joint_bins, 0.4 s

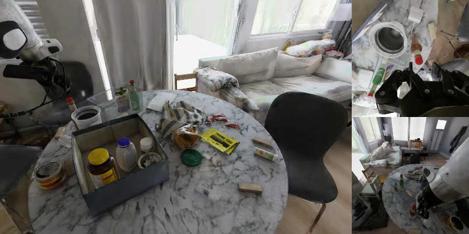R joints 62 -4 -34 -137 -5 152 3, 494 265 218, 24 14 -96, -47 88 1, 54. Camera 230 -506 551, 67 47 -57, 57 -82 0

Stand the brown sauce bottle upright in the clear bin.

125 147 133 130 152 141 111 155
